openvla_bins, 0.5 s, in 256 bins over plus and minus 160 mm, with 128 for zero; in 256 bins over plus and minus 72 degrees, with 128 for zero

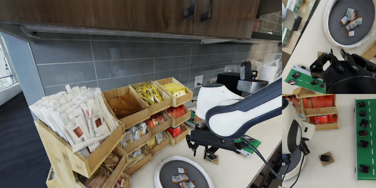R 280 289 539, 4 94 34, -92 -10 37, 39. Camera 528, -4 -95 -32

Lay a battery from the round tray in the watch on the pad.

93 134 114 126 82 114 112
